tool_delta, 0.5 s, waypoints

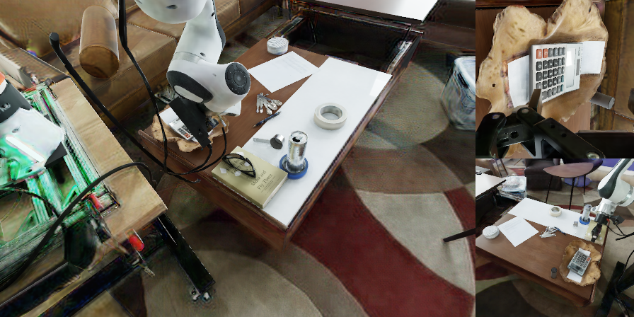R -209 562 631, -53 70 47, -52 -71 47, 87. Camera 715, -8 79 61, 100 10 0

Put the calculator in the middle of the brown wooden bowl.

done
